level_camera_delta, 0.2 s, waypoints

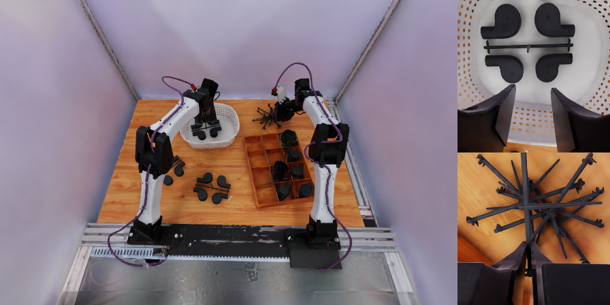R 237 788 665, -51 76 40, 63 2 77, 5. L -117 734 606, -9 84 53, 97 -4 22, 40. Camera 853, -2 86 51, 100 2 0

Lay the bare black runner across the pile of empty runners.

R503508505502502502495 L494493509507496504501
